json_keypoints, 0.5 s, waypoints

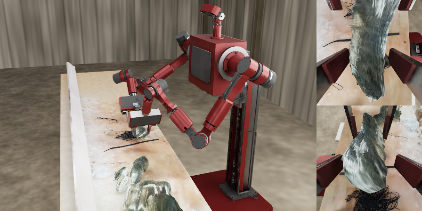R 456 15 129, 3 64 -77, 100 -4 1, 92. L 460 96 112, -1 -50 -87, -100 4 -1, 67. Camera 942 1678 855, -32 -88 -34, -94 34 0
{"right": {"points": [451.5, -61.3, 221.4, 399.6, 17.7, 128.7, 511.5, 13.3, 129.8]}, "left": {"points": [461.5, 155.5, 216.4, 416.7, 97.3, 112.0, 504.0, 94.1, 112.8]}}

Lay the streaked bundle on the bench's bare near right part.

{"right": {"points": [452.6, -49.2, 207.6, 401.6, 30.3, 115.1, 512.3, 25.5, 116.3]}, "left": {"points": [461.5, 155.6, 216.3, 437.1, 96.5, 112.2, 483.6, 94.9, 112.5]}}
